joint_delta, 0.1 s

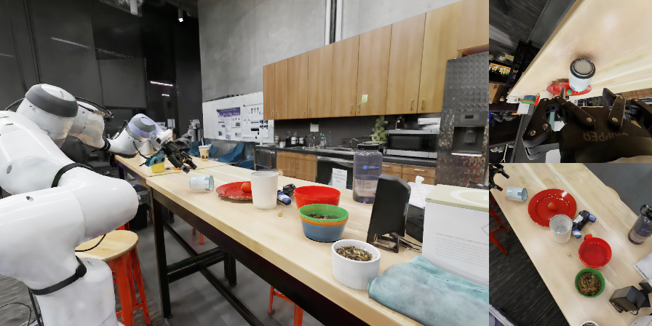R joints -89 -54 104 -88 7 107 89, 601 262 97, 27 -66 -70, 92 38 0, 88. Camera -183 -482 289, 85 51 -16, 51 -86 -4

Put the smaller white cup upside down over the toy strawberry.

R497500503498501506501501
